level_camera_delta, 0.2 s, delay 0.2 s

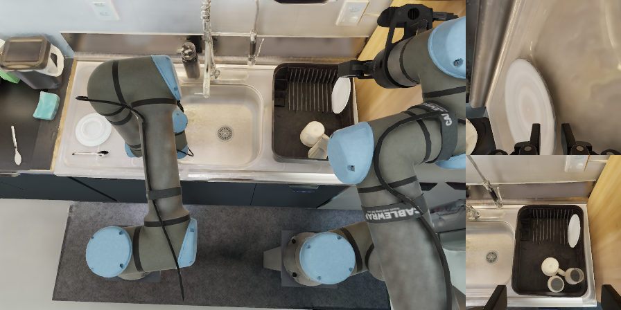R 284 606 385, 0 89 46, 100 1 -3, 88. L -383 1177 633, -59 56 59, 40 83 -39, 23. Camera 1204, -1 95 31, 100 1 0

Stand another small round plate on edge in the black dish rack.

L496501504500500500501
